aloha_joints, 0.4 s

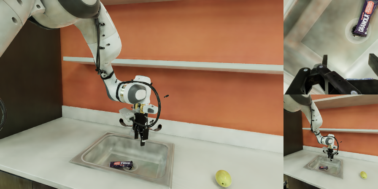R joints -6 31 -12 -113 9 143 23, 584 -179 185, -1 0 -100, 75 66 -1, 74. Camera -81 -349 551, 96 25 -16, 26 -96 6
[-0.099, 0.550, -0.204, -1.976, 0.158, 2.501, 0.409, 0.84]

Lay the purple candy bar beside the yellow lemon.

[0.069, 0.705, -0.189, -1.941, 0.228, 2.626, 0.745, 0.77]
